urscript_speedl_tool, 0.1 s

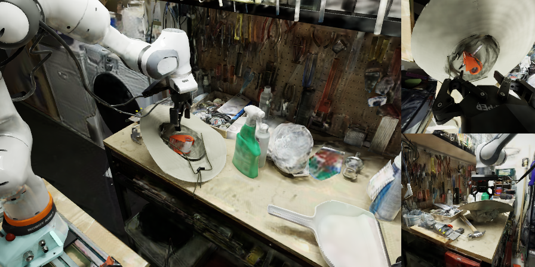R -65 567 865, 4 100 0, 33 -1 94, 88. Camera 693, 0 58 82, 100 0 0

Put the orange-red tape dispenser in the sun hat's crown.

speedl(in_tool([0.011, -0.038, -0.132, 0.01, 0.04, -0.02]), a=5)
rq_move(0)
